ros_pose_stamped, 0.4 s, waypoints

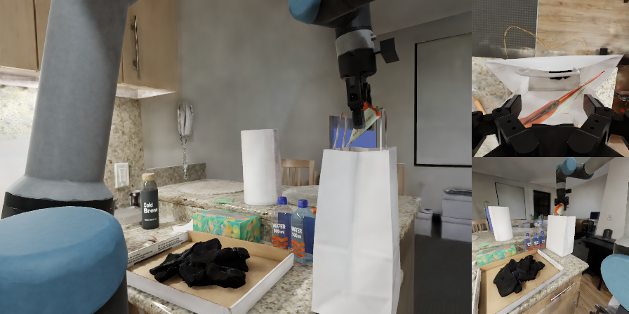R 581 -95 388, 0 -10 -100, -100 -8 1, 79. Camera -86 -268 366, 78 62 -6, 62 -78 -3
pose: {position: {x: 0.5810, y: -0.0952, z: 0.3877}, orientation: {x: 0.734, y: -0.677, z: 0.034, w: 0.035}}
gripper: {position: 0.0787}

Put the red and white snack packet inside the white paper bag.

pose: {position: {x: 0.5804, y: -0.0949, z: 0.3612}, orientation: {x: 0.734, y: -0.677, z: 0.036, w: 0.034}}
gripper: {position: 0.0786}
